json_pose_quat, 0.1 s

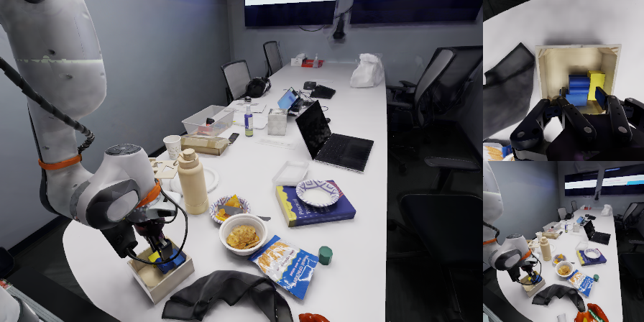R 315 1 73, 0 0 -100, 32 95 0, 53. Camera 27 -415 645, 76 38 -53, 42 -91 -5
{"arm": {"position": [0.315, 0.001, 0.073], "rotation": [0.000, -0.163, -0.987, 0.000], "gripper": 0.053}}

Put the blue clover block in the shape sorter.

{"arm": {"position": [0.317, 0.002, 0.056], "rotation": [0.003, -0.171, -0.985, -0.001]}}
